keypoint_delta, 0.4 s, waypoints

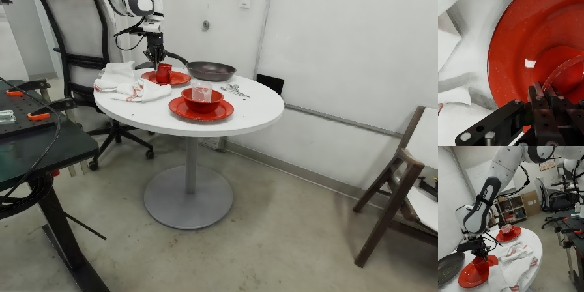R -285 265 1121, 2 100 1, 65 -2 76, 4. Camera 341, 6 52 85, 99 -11 0

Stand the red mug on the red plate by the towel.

R500504504507499509501498502
